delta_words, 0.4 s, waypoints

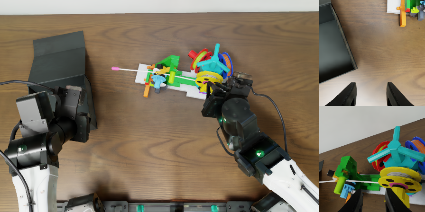R 136 668 290, -19 40 90, 92 39 2, 23. L -215 691 210, 19 82 54, 98 -11 -18, 29. Camera 915, -2 94 33, 100 2 0

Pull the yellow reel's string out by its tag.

R right 64 up 4 near 4 tipnear 5 ccw 3 tipright 11 open 1 L left 22 down 15 near 17 tipaway 1 ccw 1 tipleft 6 close 1
